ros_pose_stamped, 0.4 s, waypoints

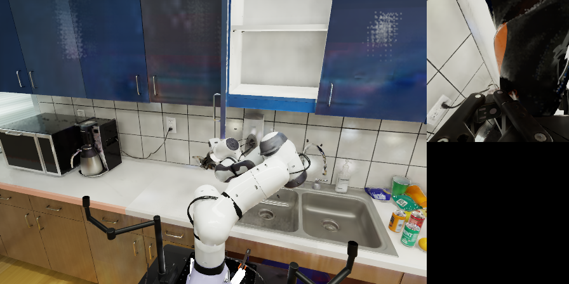R 610 220 413, 51 60 -62, -84 18 -52, 52. Camera -700 -216 1102, 89 26 -37, 28 -96 0
pose: {position: {x: 0.6101, y: 0.2204, z: 0.4132}, orientation: {x: -0.641, y: 0.631, z: 0.032, w: 0.436}}
gripper: {position: 0.0516}

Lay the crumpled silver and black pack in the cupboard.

pose: {position: {x: 0.6043, y: 0.0845, z: 0.5167}, orientation: {x: -0.537, y: 0.754, z: 0.001, w: 0.378}}
gripper: {position: 0.0125}
